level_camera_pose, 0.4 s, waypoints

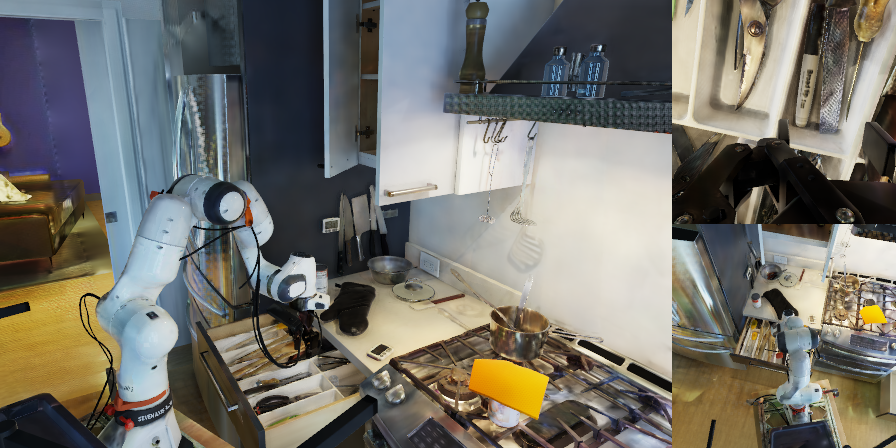R -110 865 1347, -1 100 -1, -66 0 75, 57. Camera 842, 0 30 95, 100 0 0
R473716587499600499434500575057

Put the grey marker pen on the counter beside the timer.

R475727588500600499439501579029
